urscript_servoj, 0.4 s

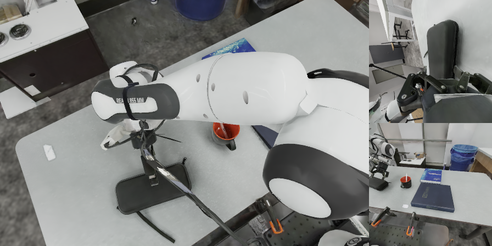R joints 16 59 10 -72 22 88 123, 461 335 63, -76 21 -62, 59 -20 -78, 82. Camera 314 316 768, 33 -20 -92, -52 -85 0
servoj([0.2754, 1.0331, 0.1730, -1.2573, 0.3792, 1.5371, 2.1485])
rq_move(0)

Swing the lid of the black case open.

servoj([0.2809, 1.0351, 0.1924, -1.2548, 0.4114, 1.5563, 2.1659])
